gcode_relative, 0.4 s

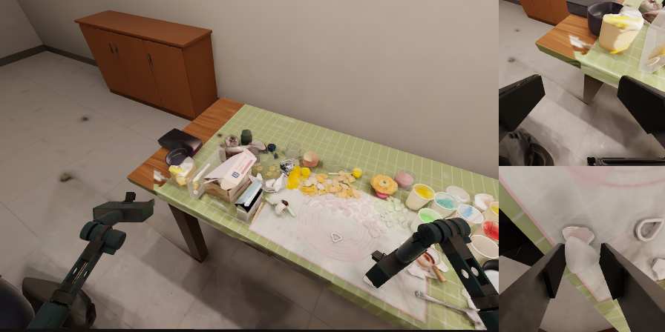R 363 -405 47, 0 0 -100, 49 -87 0, 36. L 608 404 93, 76 0 -65, 0 -100 -1, 80. Base. Camera 105 0 824, 69 0 -73, 0 -100 0

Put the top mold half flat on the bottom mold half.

T1 G91 G1 X6.4 Y3.2 Z-7.5 A-0.2 B0.3 C0.0 S29.9
T2 G91 G1 X0.3 Y-0.4 Z0.0 A0.0 B0.0 C0.0 S79.1
